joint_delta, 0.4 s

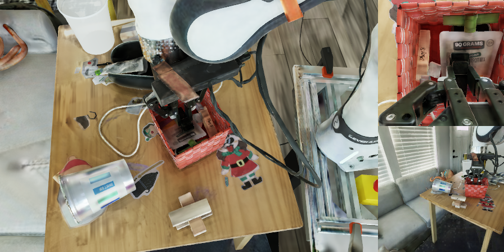R joints 6 -10 -2 -132 14 115 57, 445 88 62, -14 24 -96, 86 52 0, 23. Camera 414 391 625, 3 -45 -89, -100 -6 0

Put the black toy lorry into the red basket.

R499502500506500495500514
